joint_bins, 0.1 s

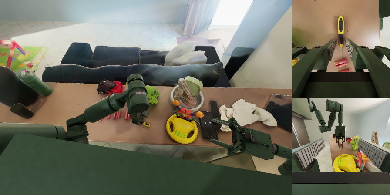R joints 84 -52 68 87 -44 64 -114, 333 -230 177, 19 98 0, 98 -19 0, 85. L joints -112 -110 153 -93 -12 120 37, 390 92 24, 0 0 -100, -95 30 0, 31. Torso joints 344. Base. Head 8 57. Camera 118 12 698, 54 8 -84, 15 -99 0

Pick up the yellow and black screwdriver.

128 128 128 128 128 128 128 255 128 128 128 129 128 127 128 97 128 128 128 128 128 128
